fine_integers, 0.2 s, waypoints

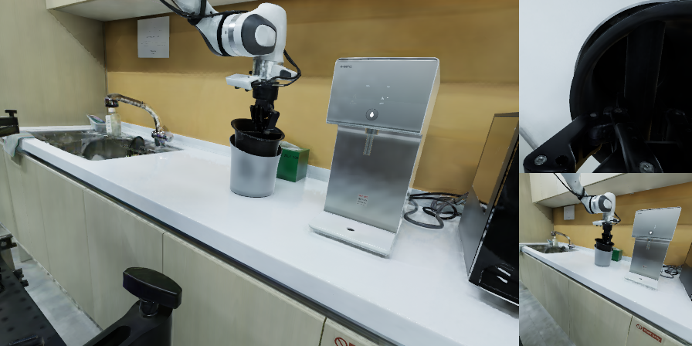R 732 -52 180, 10 4 -99, 41 91 8, 28. Camera 64 -502 290, 80 53 -27, 57 -81 10
73182,-5236,18012,6492,29771,982,2759

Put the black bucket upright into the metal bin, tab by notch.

73128,-5392,15855,6227,29690,1071,4
